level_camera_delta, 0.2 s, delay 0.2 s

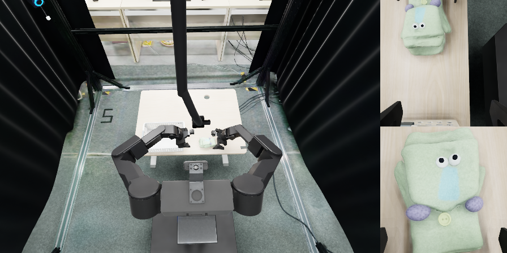R 172 1246 631, -61 79 1, 3 1 100, 98. L -7 1157 590, 58 81 4, 5 2 -100, 76. Camera 1279, 0 85 52, 100 0 0

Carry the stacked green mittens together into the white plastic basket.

R501500503499498499501 L553531528499500498522
